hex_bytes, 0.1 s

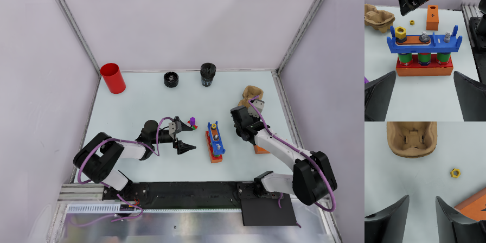R 297 849 482, 40 59 70, 87 -2 -49, 41. L 29 817 394, 99 4 11, 11 -1 -99, 87. Camera 969, -1 86 51, 100 2 0

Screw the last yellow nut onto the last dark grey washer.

7CF8928E166E8078F5820800800800800800800008
